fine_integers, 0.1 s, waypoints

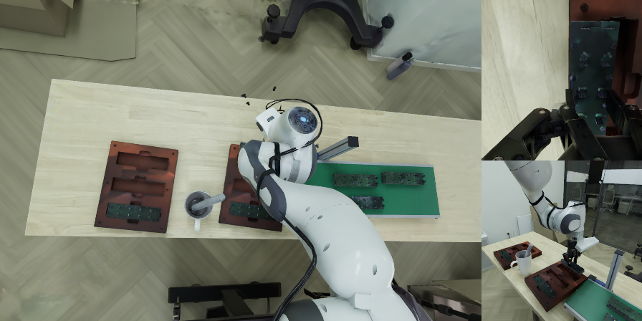R 675 -52 77, 2 -1 -100, -98 18 -2, 39. Camera 454 204 1004, 20 -18 -96, -3 -98 18
67524,-5198,7732,-20120,24017,-306,3890

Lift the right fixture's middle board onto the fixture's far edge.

67740,-5388,7824,-20351,24052,74,0
